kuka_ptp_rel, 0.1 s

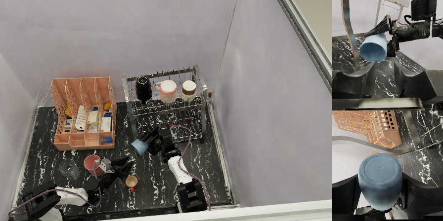R joints 14 75 47 -1 -23 72, 346 -119 199, 68 57 -46, -29 -37 -88, 71. L joints -63 89 27 76 -20 -13, 231 -50 231, 71 -66 24, -70 -65 29, 33. Camera -320 -183 1419, 57 -5 -82, -8 -100 0

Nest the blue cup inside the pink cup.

R: PTP_REL {A1 0.52, A2 -0.15, A3 0.08, A4 -0.45, A5 0.13, A6 0.86}
R: GRIP(30.3)
L: PTP_REL {A1 -0.10, A2 0.35, A3 0.25, A4 0.03, A5 -0.26, A6 0.06}
L: GRIP(34.1)
